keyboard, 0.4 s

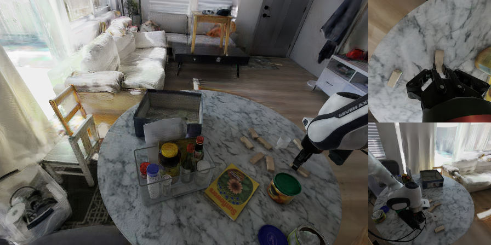R 517 577 471, 1 100 0, -80 1 -60, 24. Camera 600, 4 63 78, 100 -7 0

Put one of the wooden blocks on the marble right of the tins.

> a1 f1 x24
